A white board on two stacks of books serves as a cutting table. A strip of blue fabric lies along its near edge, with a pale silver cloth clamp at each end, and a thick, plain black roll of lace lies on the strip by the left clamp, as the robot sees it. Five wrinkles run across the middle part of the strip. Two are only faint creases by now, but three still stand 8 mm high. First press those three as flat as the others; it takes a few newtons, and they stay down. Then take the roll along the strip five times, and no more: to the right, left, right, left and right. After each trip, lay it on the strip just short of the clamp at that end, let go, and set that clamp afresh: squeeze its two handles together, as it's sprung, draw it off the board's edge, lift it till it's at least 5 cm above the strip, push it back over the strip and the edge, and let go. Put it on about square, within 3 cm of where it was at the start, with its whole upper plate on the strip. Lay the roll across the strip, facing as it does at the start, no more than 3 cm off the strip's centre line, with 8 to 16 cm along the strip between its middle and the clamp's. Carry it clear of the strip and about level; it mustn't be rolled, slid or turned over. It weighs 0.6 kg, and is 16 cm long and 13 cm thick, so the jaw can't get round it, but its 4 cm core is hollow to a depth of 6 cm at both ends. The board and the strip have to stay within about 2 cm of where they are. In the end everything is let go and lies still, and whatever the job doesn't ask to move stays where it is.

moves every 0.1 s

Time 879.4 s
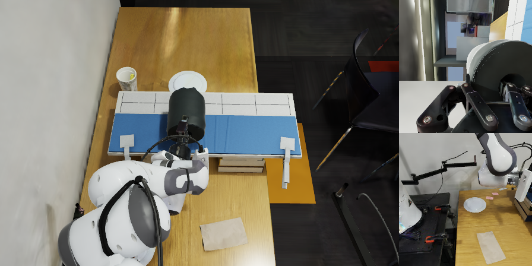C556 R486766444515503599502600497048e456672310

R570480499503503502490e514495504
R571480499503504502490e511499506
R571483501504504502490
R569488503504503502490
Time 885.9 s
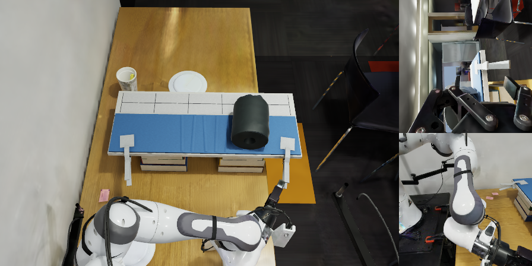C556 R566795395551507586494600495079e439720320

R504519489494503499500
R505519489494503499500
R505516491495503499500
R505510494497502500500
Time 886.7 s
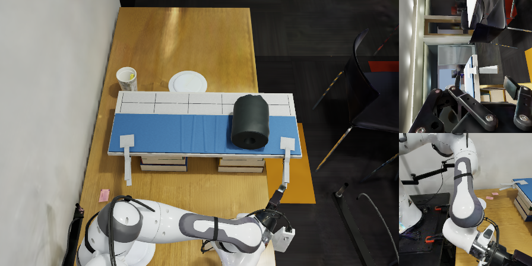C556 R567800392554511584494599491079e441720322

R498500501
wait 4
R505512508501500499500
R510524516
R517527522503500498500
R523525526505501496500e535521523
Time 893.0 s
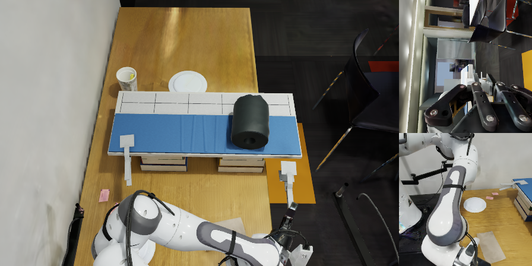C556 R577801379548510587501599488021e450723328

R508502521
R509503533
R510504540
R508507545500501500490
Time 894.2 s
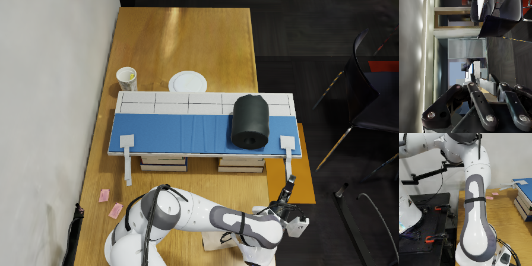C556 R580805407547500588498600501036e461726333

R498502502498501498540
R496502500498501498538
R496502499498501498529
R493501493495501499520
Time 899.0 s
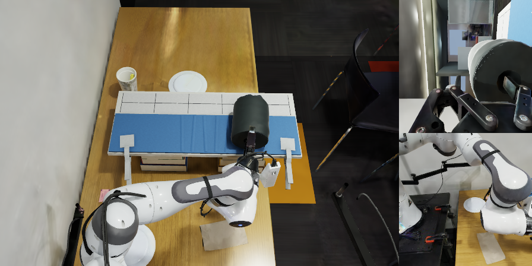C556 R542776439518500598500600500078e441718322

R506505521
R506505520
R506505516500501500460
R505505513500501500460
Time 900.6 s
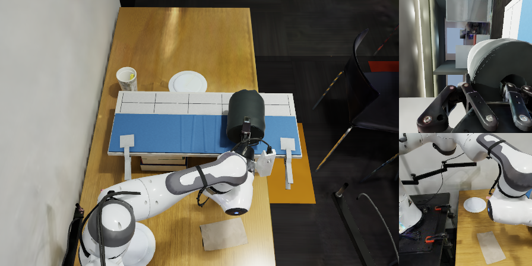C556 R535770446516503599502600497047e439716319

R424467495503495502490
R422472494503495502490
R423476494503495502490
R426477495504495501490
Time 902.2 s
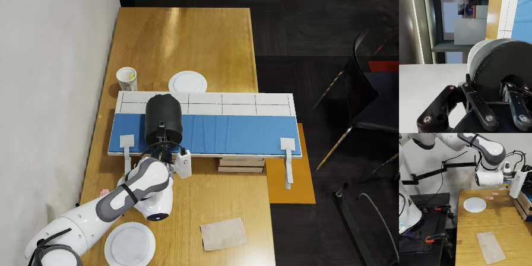C556 R462774443499504600500600496047e418711291

R503485506504502499490
R502485506505502499490
R501486505504501500490
R500488504
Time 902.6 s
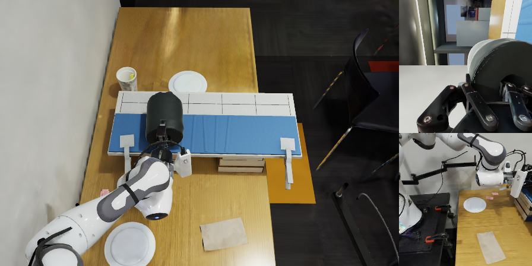C556 R463772444501502600500600498047e418711292

R499491502
R499494501
R499497500
hold
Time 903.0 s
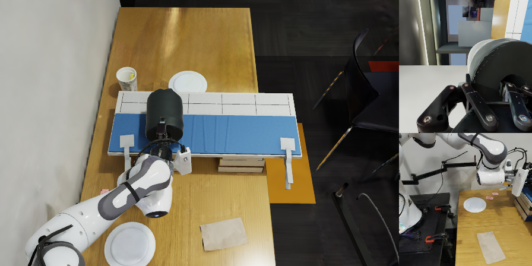C556 R463769445501500600500600500047e419710292

R499502498
R499503498
R499504498
R499504498
R500503498
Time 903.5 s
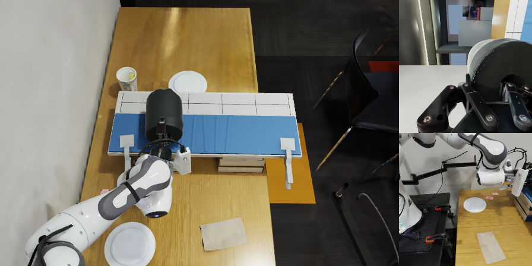C556 R462770445501500600500600500047e419709292

R501502498
hold
hold
hold
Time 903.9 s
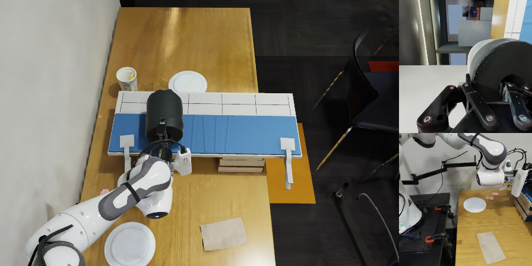C556 R463770445501500600500600500047e419709292

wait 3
R499506502
R500512505
R500517505
R501519505
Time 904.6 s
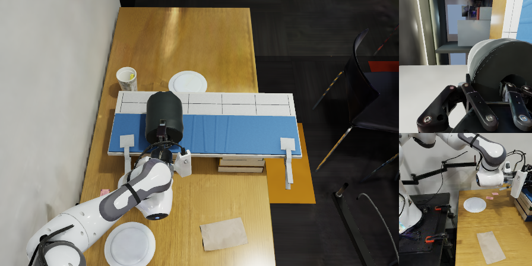C556 R463773444501501600499600499047e419710293

R501518506
R500516507
R500512508
R500509508
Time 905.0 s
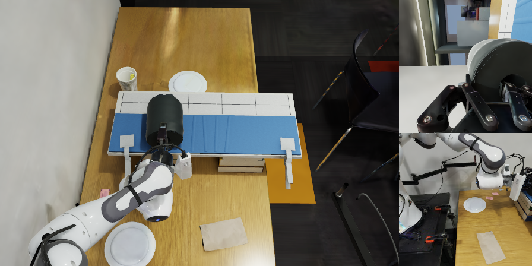C556 R463776444501500600499600500047e419711293

R500507507500500498532
R500507505500500498532
R500508504500500498532
R501510503499500498524
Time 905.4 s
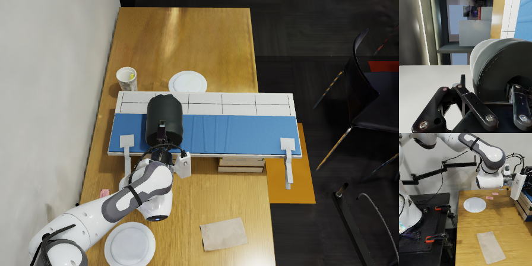C556 R462774445501498600499600502068e419711294

R501514501498500498516
R501517499498500498507
R501516494497500498500
R501516489497500498500
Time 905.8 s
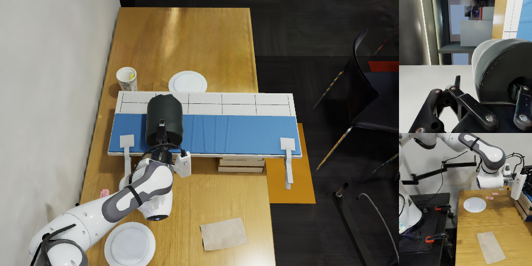C556 R463774445501498600499600503079e419711293

R501516482497500498500
R501516476497500498500
R500516469497500499500
R500515465497500499500
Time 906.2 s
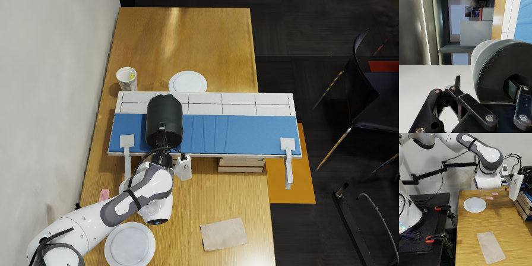C556 R463774441501497600500600503079e418711291

R500514462497500499500
R501513461497500500500
R501512460497500500500
R502512459497500501500
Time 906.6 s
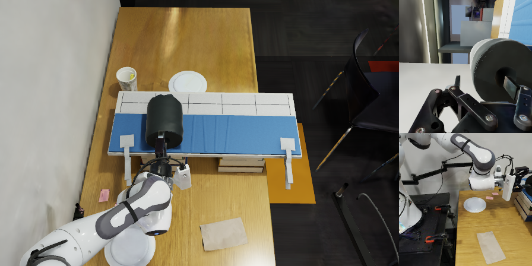C556 R462775433501497600502600503079e415711284

R502511468497500502500
R502511477497500502500
R502510485497500503500
R503509490497500503500
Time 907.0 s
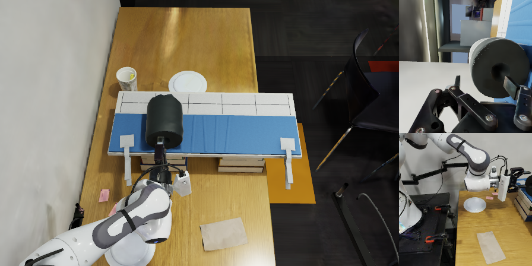C556 R462775428500497600503600503079e414711280

R503509492497501503500
R502510492497501503500
R501509493497500502500
R501507495
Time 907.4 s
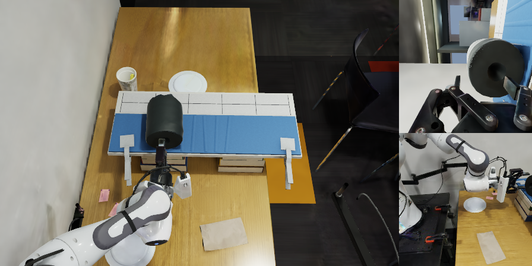C556 R463777426501498600500600502079e414711279

R500504497
R500502499
hold
hold
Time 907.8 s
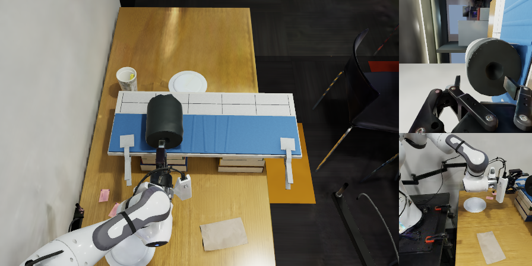C556 R463778425501499600500600501079e413711279

hold
hold
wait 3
R500498501
R503505499499501499500e501497503
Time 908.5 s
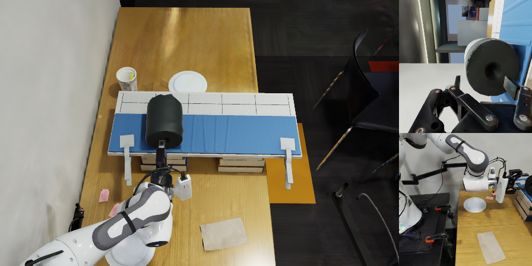C556 R463778425501500600500600500079e414710279

R508522492496501498500e505489511
R512546480491500496500e512478523
R511568467488498495500e520464536
R501575456487495495500e531450546
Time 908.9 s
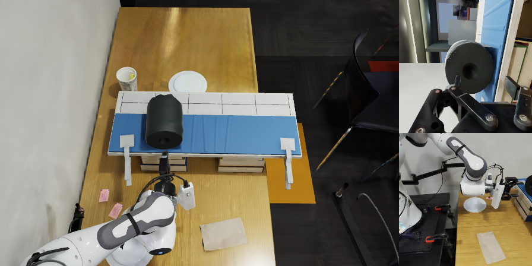C556 R465793419499511599504599489079e416707283

R482567449489492497500e542437551
R459546447492490500500e551428550
R439517451497488502500e558422544
R429488458502488503500e562423535
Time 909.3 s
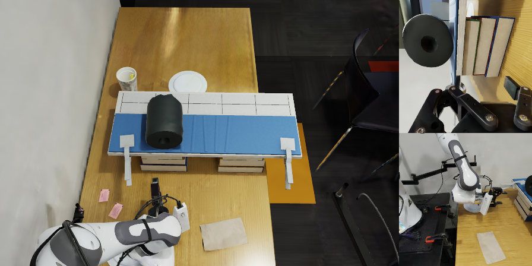C556 R452812403486521597505598480079e426693295

R432466466506488504500e560430526
R446457474508491503500e553442517
R468464481507494501500e541459511
R489479486504498499500e526476507
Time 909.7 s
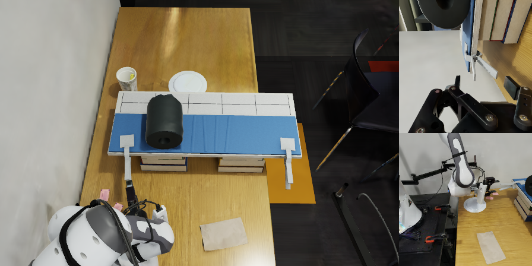C556 R432800397474513596501599487079e439677300

R502494488502500497500
R508504490500501497500
R508508490500501497500
R509510491500501497500
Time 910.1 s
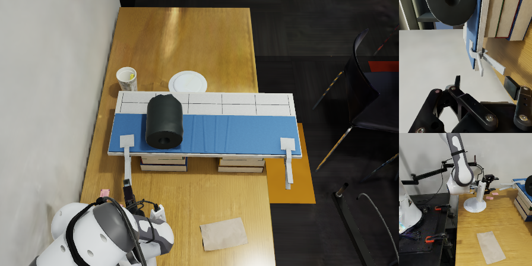C556 R431798396474512596501599488079e442674300

R509510492500501497500
R509509494500501497500
R506506497
R503504500
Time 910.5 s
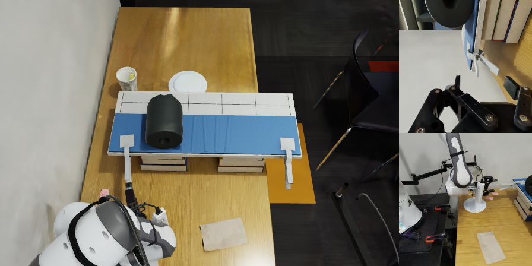C556 R434799395474513596503599488079e442674301

R501503501
R500503501
R500503501
R499502501
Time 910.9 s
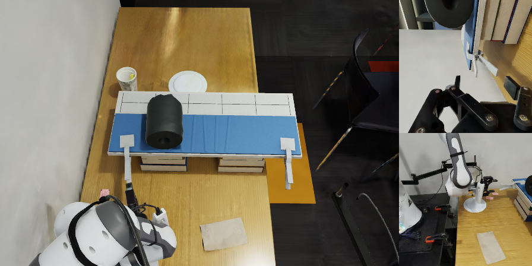C556 R434800394474513596504599488079e442675302

R499501502
R499500502
R499500502
R499500502
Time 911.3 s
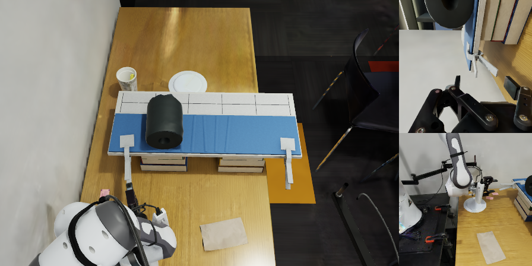C556 R434800395475513596504599488079e442675302

hold
hold
hold
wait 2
R496513506501500500500
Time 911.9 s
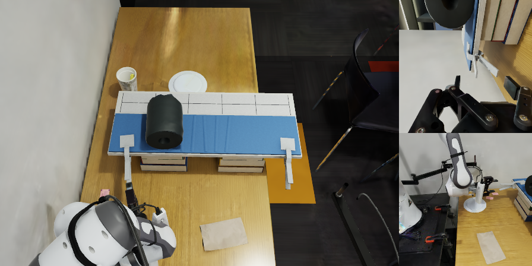C556 R434800395475512596504599488079e442676302

R493524513502500501500
R491528521504500501500
R490528527506500502500e472548510
R492520532507500503500e474546507
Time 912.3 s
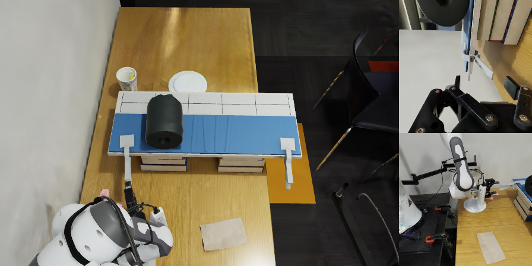C556 R432806400476509597504600492079e438683305

R492512534508499504500
R491505531507498503500
R492501529506498503500
R495498521504499503460e484521493
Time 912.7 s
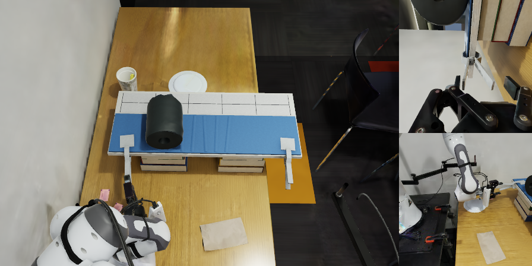C556 R429808408475502597502600498078e433692306

R498496514503499503460e484515489
R499496506501499502460
R498496501500499501460
R499497499499499501460
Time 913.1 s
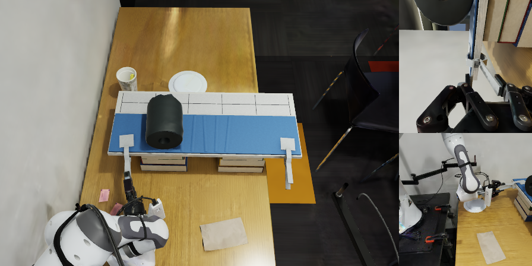C556 R428806411475499597501600501044e430695304

R501498498498499501460e488503486
R503497499499499501462e487504484
R503496498499499501471
R503490488496499501479
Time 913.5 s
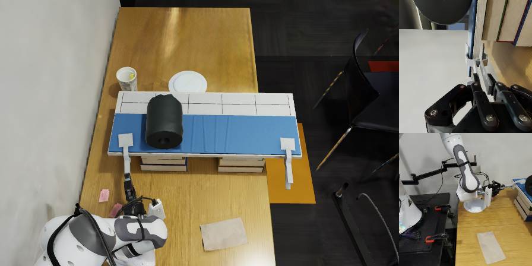C556 R428807410475500597501600500021e428695301

R504484479493500502479
R508477464490500502479e501457467
R509471450487500502490e507443460
R512472437488500502490
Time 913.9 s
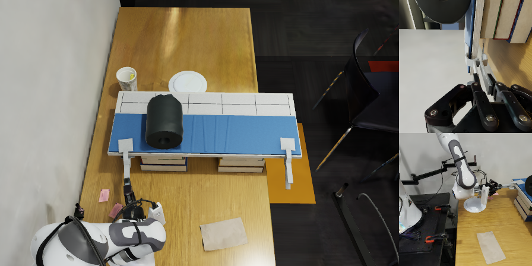C556 R429804402474507596502600493021e427690295

R515475429490500502490
R519479433493500502490
R522482440496501502490
R519468458500501503490e514465474
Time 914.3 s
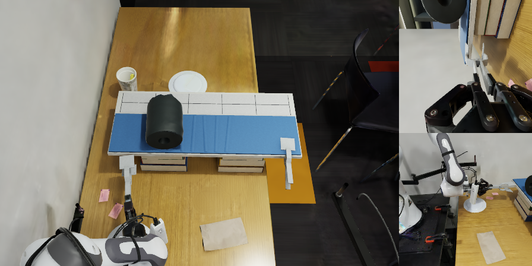C556 R432802386474514596503599486021e428681286

R514456473503501503490e520462476
R508439485506501503490
R505427492508502503490
R504423496509503503490
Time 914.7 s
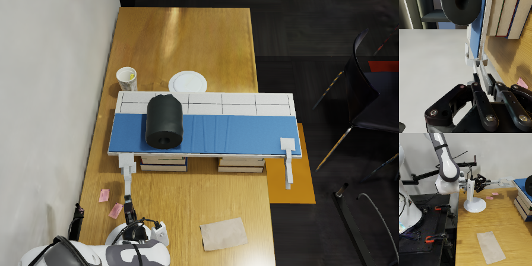C556 R434789382474509596502600492021e432672279

R504424497509503502490
R504437494507503501490
R504450492505503501490
R503466490502503501490e535470488
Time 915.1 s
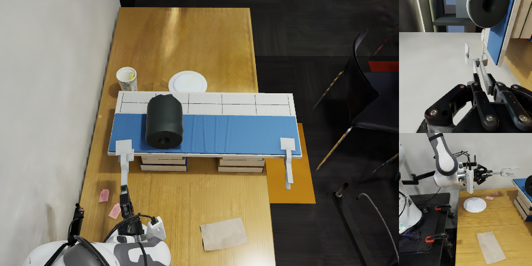C556 R434774383477501597500600499021e441661276

R502476490e529476489
R502493491498502500490
R502508493495503500490
R502529495493503500490
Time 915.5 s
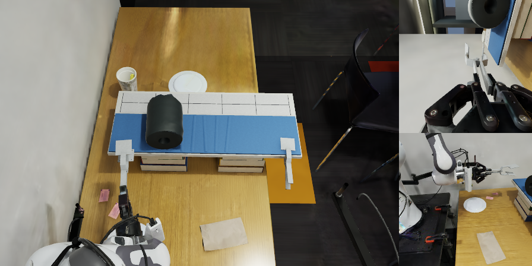C556 R434773381479503598500600497021e443659274

R499545496492503500490
R496560501491502500490
R496570507491501501490
R496569513494501501490
